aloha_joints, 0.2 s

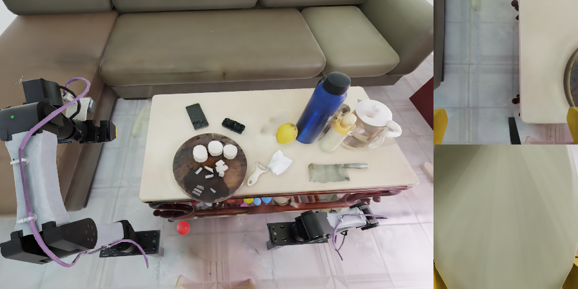R joints -81 201 85 61 -21 -28, 110 -636 41, 44 -46 -77, -73 -68 0, 79. L joints 14 78 99 -83 7 12, 280 357 763, 48 -1 -88, 0 -100 1, 93. Camera -107 -3 1290, 53 -3 -85, -6 -100 0
[0.239, 1.363, 1.724, -1.446, 0.122, 0.205, 1.00, -1.420, 3.511, 1.484, 1.058, -0.373, -0.482, 0.85]

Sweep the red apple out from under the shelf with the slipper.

[0.239, 1.363, 1.724, -1.446, 0.122, 0.205, 1.00, -1.420, 3.499, 1.475, 1.030, -0.378, -0.501, 0.42]
